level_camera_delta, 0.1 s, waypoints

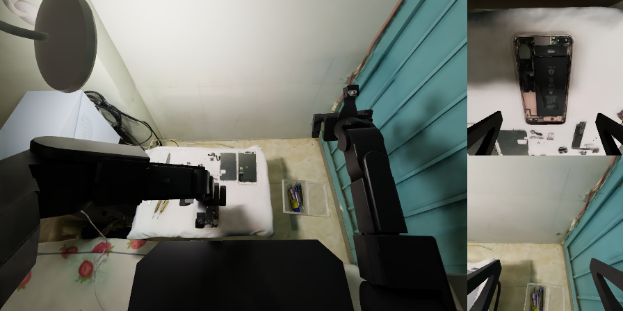R 290 467 390, 7 53 84, 99 -13 0, 99. L -95 703 214, -2 100 0, -100 -2 -1, 99. Base. Camera 779, 0 87 49, 100 0 0

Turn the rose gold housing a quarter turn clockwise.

R501500500500500500500 L507497497500500498501 B500500500
